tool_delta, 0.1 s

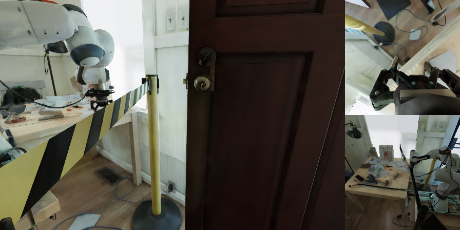R -466 319 1092, 1 100 0, -100 1 -10, 88. Camera 325, 0 28 96, 100 1 0

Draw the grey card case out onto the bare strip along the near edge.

R500505501500500500500
